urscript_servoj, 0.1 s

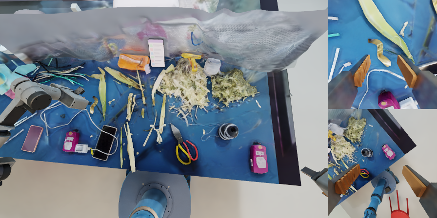R joints 50 11 -110 -72 -116 -101, 299 -495 340, 32 1 -95, -66 -72 -23, 68. L joints -3 69 -52 -91 81 -3, 556 316 96, 18 -9 -98, -48 -88 0, 42. Camera 339 -148 800, 27 10 -96, 8 -99 -9
servoj([0.8703, 0.1987, -1.9174, -1.2563, -2.0287, -1.7566]) # right
rq_move(0) # right
servoj([-0.0453, 1.2125, -0.9087, -1.5819, 1.4064, -0.0548]) # left
rq_move(99) # left

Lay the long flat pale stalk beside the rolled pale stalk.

servoj([-0.0438, 1.2657, -0.7723, -1.6016, 1.4066, 0.0659]) # left
rq_move(98) # left
